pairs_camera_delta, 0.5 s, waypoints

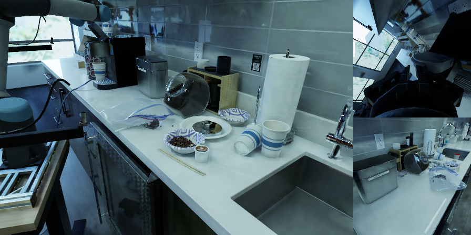R -556 -608 1446, -31 10 95, 72 68 16, 18. Camera 460, 1 -92 -40

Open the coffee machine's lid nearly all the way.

position x=+26 y=-30 z=+6 rotation rx=-8.2 ry=-4.6 rz=+10.8 grip=+1
